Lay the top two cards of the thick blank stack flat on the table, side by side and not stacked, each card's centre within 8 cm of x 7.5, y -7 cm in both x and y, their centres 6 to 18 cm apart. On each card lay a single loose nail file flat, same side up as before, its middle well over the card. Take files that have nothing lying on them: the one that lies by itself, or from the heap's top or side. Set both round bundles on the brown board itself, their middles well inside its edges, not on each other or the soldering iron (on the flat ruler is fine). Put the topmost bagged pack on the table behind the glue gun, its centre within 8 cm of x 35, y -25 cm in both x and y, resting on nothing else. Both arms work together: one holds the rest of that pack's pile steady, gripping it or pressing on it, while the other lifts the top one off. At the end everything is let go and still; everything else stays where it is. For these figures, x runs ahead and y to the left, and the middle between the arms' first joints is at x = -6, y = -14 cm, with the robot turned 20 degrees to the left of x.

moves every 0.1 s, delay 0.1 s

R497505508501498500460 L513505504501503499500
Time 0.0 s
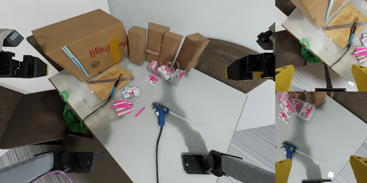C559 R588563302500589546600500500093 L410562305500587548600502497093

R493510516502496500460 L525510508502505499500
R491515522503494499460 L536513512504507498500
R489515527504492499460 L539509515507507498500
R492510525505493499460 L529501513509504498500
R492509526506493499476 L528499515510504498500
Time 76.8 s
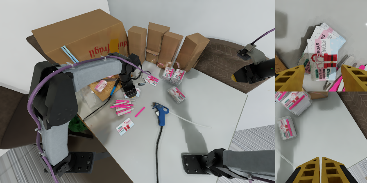C559 R606585316487592537595500533000 L488630325510600502538498408057

L499510498
L499510498
L499509498
L499506499
hold
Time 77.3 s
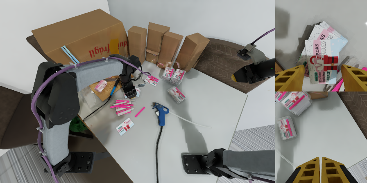C559 R606585316487592537595500533000 L488632325509600501538497408057

hold
hold
hold
L500502500
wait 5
L500501500500500501486
L500501500500500501486
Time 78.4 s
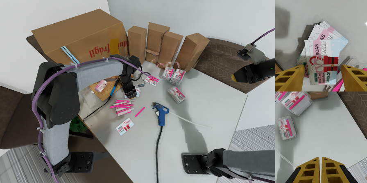C559 R606585316487592537595500533000 L488633325508600501539497408057

L499501499500500501493
L500501499500500500495
L499501499500500501495
L499501499500500501495
L499501498500500501505
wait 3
L498501499
L498501499
hold
hold
L499498501
L499496502
L500493503
L500489503
L500483503
L500478503
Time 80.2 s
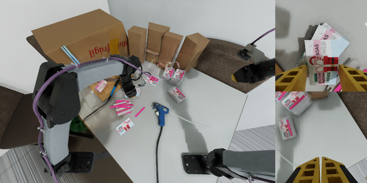C559 R606585316487592537595500533000 L488633325509600501539498408048

L500469500
L501461498
L502461484501499499500
L503462473501498499500
L504466460502496499500
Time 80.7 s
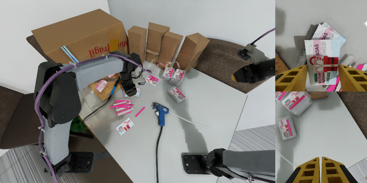C559 R606585316487592537595500533000 L488629324507600499541497409048

L506466454503496498500
L508468457505495497500
L510471464507494495500
L511474467508492495500
L511475467508492494500
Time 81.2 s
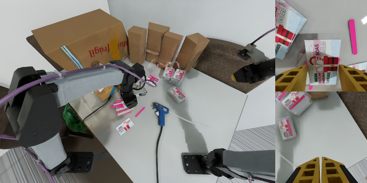C559 R606585316487592537595500533000 L488627304503600495544495411048

L513476466508492494500
L513476465507491493500
L513476466507491493500
L513477465507491493500
L512478465507491493500
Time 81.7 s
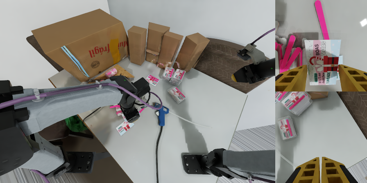C559 R606585316487592537595500533000 L490627288502600497550496414048

L512479465507491493500
L512480465506491493500
L513481464506491493500
L512482465505491493500
L511489468505492493500
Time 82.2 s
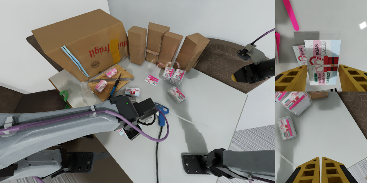C559 R606585316487592537595500533000 L492627268501600500557499418048

L510494475505493493500
L510497482505494493500
L511498492505495492500
L512498500505496491500
L511496504504498492500
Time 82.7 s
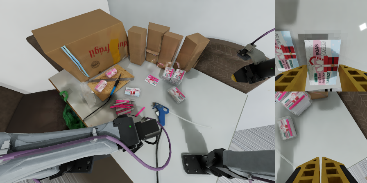C559 R606585316487592537595500533000 L492631257501600501561500421048

L511496504504499492500
L511495504504500493500
L510497503503500494500
L510497504503500494500
L509499503503501495500
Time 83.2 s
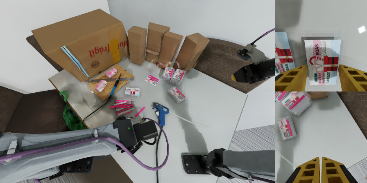C559 R606585316487592537595500533000 L492634257503600502563500422048

L508500503503501496500
L508498503503501496500
L508495503503501496500
L507493503503501496500
L506493502502501497500
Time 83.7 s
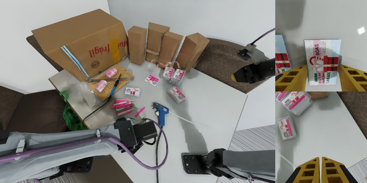C559 R606585316487592537595500533000 L493636257504600502563499422048

L506493502502501497500
L506493502502501497500
L506493502502501497500
L505493502502501497500
L505493502502501498500
L505493502
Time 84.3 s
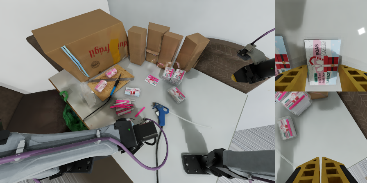C559 R606585316487592537595500533000 L493636258505600503563500422048

L504493501
L504494501
L504494501
L504494501
L504496501
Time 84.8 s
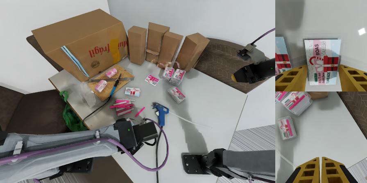C559 R606585316487592537595500533000 L494636258505600504563500422048

L502498501
hold
hold
hold
L499500500500500500514
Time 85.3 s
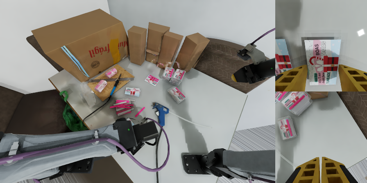C559 R606585316487592537595500533000 L495635258507600505563499422048

L500500500500500500510
L499500500500500500505
hold
hold
hold
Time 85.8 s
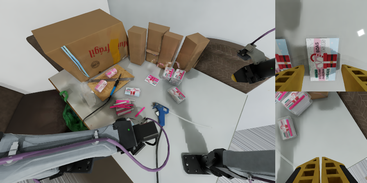C559 R606585316487592537595500533000 L495634258507600505563499422058

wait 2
L500487502
L500474504
L504468517500499500500
L504470528499498501500
L497482528498498504500
L494495530497497506500
L495505530496497508500
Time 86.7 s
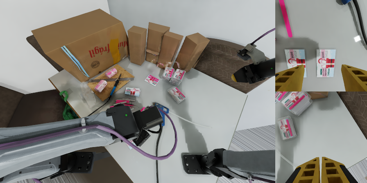C559 R606585316487592537595500533000 L500622266514599508565497424058

L499509536496496508500
L498511525496498507500
L498510525496498507500
L499509527496498507500
L502509533496496506500
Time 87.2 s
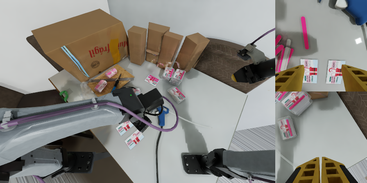C559 R606585316487592537595500533000 L501620279511599509568499427058

L499511528496497506500
L495519517496498506500
L494525509495500506500
L495529507495500506500
L496528508496500505500
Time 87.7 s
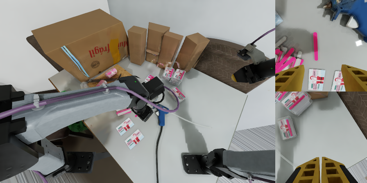C559 R606585316487592537595500533000 L504621289510599509571500430058

L498526508497499504500
L499522507497499503500
L501522508498499502500
L501522509
L501522509
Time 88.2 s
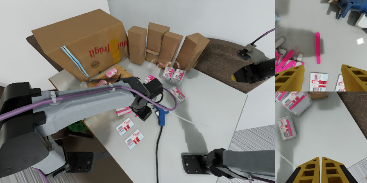C559 R606585316487592537595500533000 L503626291507599508571501430058

L500521508
L500519507
L499517505498499502500
L499516504498499502500
L499516504497499502500
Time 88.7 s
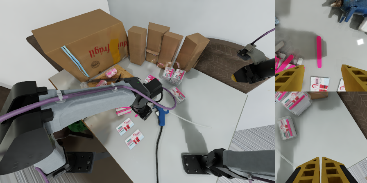C559 R606585316487592537595500533000 L503627292507599508571501430058

L498516503497499502500
L499513503498500502500
L500506501
L502501500
L502499500
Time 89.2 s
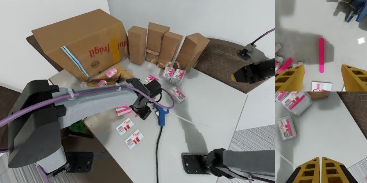C559 R606585316487592537595500533000 L503631293504600506572501430058

hold
hold
L500499500500500500468
L500500499500500500468
L500500499500500500484
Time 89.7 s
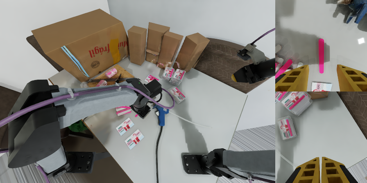C559 R606585316487592537595500533000 L503631293505600507572501430035

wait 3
L500504501
L500508502
L501511503499501500500
L499511502
L498511501
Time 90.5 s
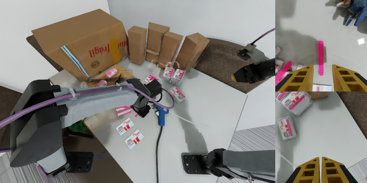C559 R606585316487592537595500533000 L504632294505600507571501430027

L498510501
L498512500
L497515499
L496514498
L495512496
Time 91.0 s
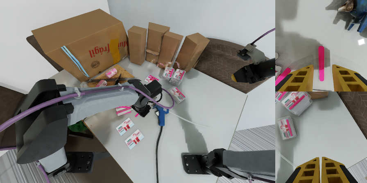C559 R606585316487592537595500533000 L505634295507599508571501429027

L494510496
L493510496
L493510495498500502500
L493510495498500502500
L494508496498500502500
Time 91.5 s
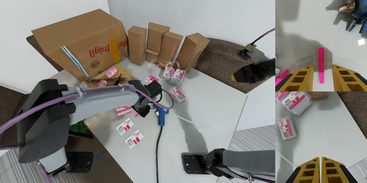C559 R606585316487592537595500533000 L504635295506599508571501429027

L497504498
L499502499
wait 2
L499501499500500500495
L499501499500500500495
L498501500500500501494
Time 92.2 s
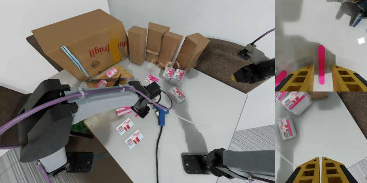C559 R606585316487592537595500533000 L504637294506600506571500429024

L498501500500500501494
L498501500500500501494
L498501500500500501494
L498501499500500501494
L498501499500500501495
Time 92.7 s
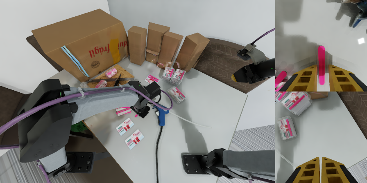C559 R606585316487592537595500533000 L504637294506600506571500429014

L498501499500500501495
L498501499500500501495
L498500499500500501495
L498501499500500501495
L498501499500500501495
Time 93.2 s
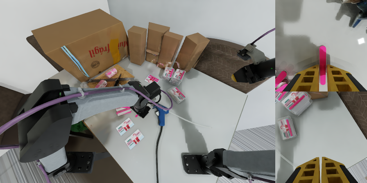C559 R606585316487592537595500533000 L504637295506600506571500429009

L498501499500500501507
L498501499
L498501499
L498501499
L498501499
L498501499
L498501499
L498501499
L498494499
L498487499
L498478496
L498469494
L496463481
L494458469
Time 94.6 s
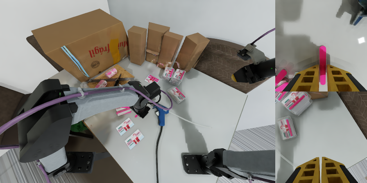C559 R606585316487592537595500533000 L503636294504600505571501429009

L497458471502499498500
L495466463
L493475461501497499500
L489481457501497499500
L491479457502497498500
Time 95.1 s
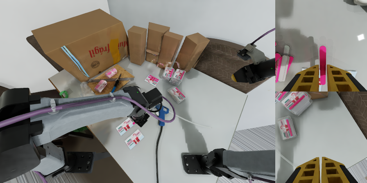C559 R606585316487592537595500533000 L500630281504600504569501428009

L493477458503496497500
L495478462503496496500
L495485466503495496500
L496492472503495497500
L499494480504495496500
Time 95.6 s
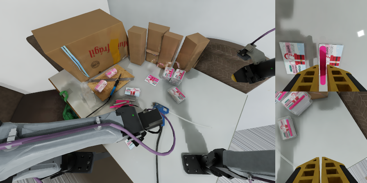C559 R606585316487592537595500533000 L495628263502600503568501427009

L504497489504495495500
L507497496505496493500
L509495501505496493500
L510494502505497493500
L512494503504497493500
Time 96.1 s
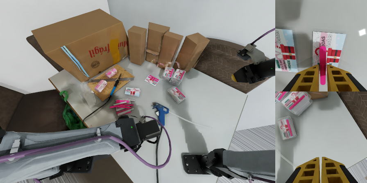C559 R606585316487592537595500533000 L492633258500600503570502428009

L511495502504498494500
L509496502504498495500
L508498502503498495500
L508499502503498496500
L508497502503498496500
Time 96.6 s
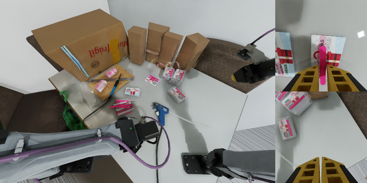C559 R606585316487592537595500533000 L493635258502600504570501429009

L508495502503498496500
L507495502503498497500
L507494501503498498500
L507494501503498498500
L507494501503498498500
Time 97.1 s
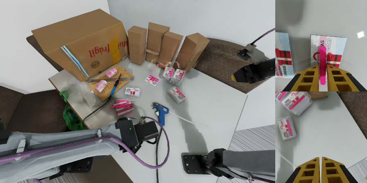C559 R606585316487592537595500533000 L493636258503600504570501429009

L506494502502499497500
L506494502502499497500
L506494502
L505494502
L505495501
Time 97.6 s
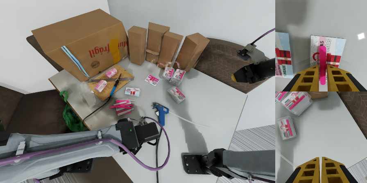C559 R606585316487592537595500533000 L494636258503600506571502430009

L504495501
L504495501
L503495501
L503496501
L502497500
hold
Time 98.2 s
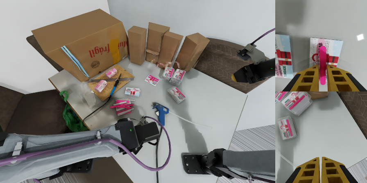C559 R606585316487592537595500533000 L495634258505600507571501430009

hold
hold
hold
L499500500500500501514
L499500500500500501510
L499500500500500500505
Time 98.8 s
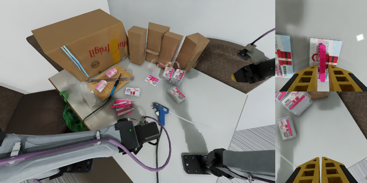C559 R606585316487592537595500533000 L495634259505600507571501430017

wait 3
L498501499
L498501499
L498488502
L498474504
L499467518500505500500
L496467529499510500500
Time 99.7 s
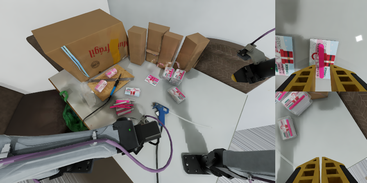C559 R606585316487592537595500533000 L497630259508599508571500430019

L490481540498517501500
L486493541497523502500
L488498536497528501500
L493501532496531499500
L497503531496533498500
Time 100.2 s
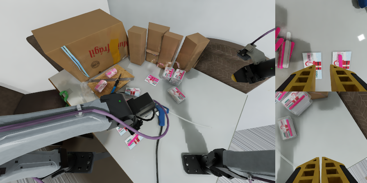C559 R606585316487592537595500533000 L495621277514599510559500419019

L498506530495533498500
L499508530494533498500
L499508529494533498500
L498508530494533497500
L497508529494533497500
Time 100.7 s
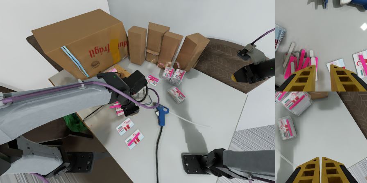C559 R606585316487592537595500533000 L495619292520598506532499405019

L497509529493532497500
L497510526493530497500
L498511518492525498500
L497519507491519499500
L497524500491514500500
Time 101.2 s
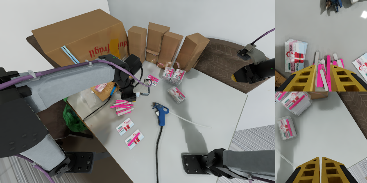C559 R606585316487592537595500533000 L495618310525597500499501400019

L497527497491510500500
L497526498491507500500
L498524499492505499500
L499522500492504499500
L500521501493503498500
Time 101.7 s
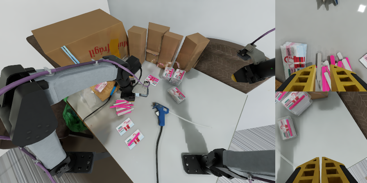C559 R606585316487592537595500533000 L494623311523597495489498401019

L501521502493503498500
L502521503494503498500
L502518502494502498500
L503515501495502497500
L503513501495501497500
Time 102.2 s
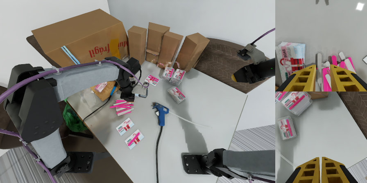C559 R606585316487592537595500533000 L493626311521597493487496401019

L503512500495501497500
L502513500494501497500
L502513500494501497500
L502511500495501498500
L502507499497501499500
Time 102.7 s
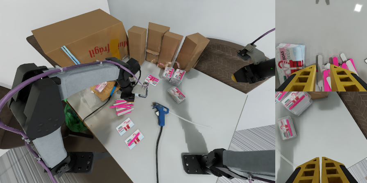C559 R606585316487592537595500533000 L493628312523597490486493401019

L503501499
L502499499
hold
hold
hold
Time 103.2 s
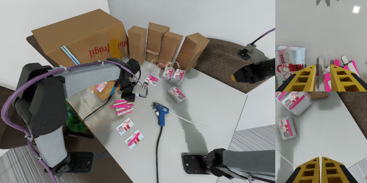C559 R606585316487592537595500533000 L494629312525596489485492401019

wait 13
L498505500
L497509501
L497510501
L498512500
L498513501
L499512502
L499512502
L499512502
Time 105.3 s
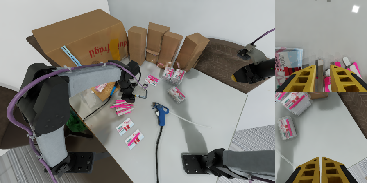C559 R606585316487592537595500533000 L494632312524596488486491401019

L499512501
L499509502
L499507502
L499504502
L499504501
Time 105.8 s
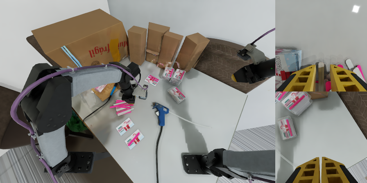C559 R606585316487592537595500533000 L494635312524596488485491401019

L498504501
L498504501
L498503501
L499502502
L499501502
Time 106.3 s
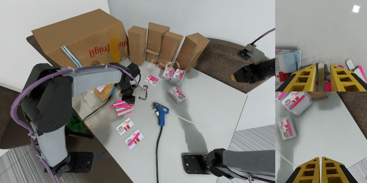C559 R606585316487592537595500533000 L494635312524596488485492401019

hold
hold
hold
hold
hold
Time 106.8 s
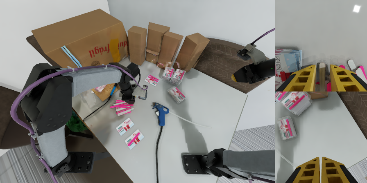C559 R606585316487592537595500533000 L493635312524596489485492401019

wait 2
L500500499500499500495
L500500499500499500495
L500499500500499500494
L501498501500499499495
L501498501500499499495
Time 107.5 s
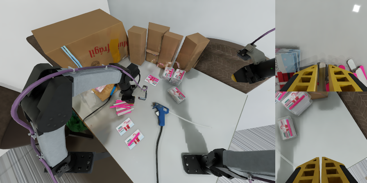C559 R606585316487592537595500533000 L493636312524596488485492401012

L501498501500499499495
L501498501500499499495
L501498500500500499495
L501498500500500499495
L501498500500500500495
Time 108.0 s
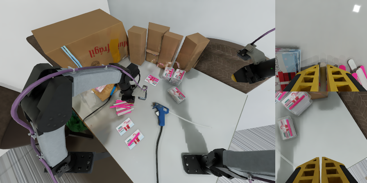C559 R606585316487592537595500533000 L493636312524596489485492401008

L501498500500500500507
L501498500
L501498500
L501498500
L501498500
L501498500
L501498500
L501498500
L501498500
L501498500
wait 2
L500492499
